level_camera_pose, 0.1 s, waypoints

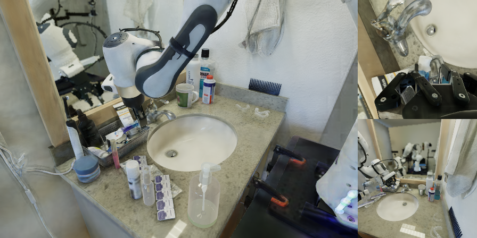R -147 410 683, 5 93 36, 46 30 -84, 54. Camera 500, 0 51 86, 100 0 0
R463603421505593536546530416054

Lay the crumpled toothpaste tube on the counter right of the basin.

R460608424505593538546532417054
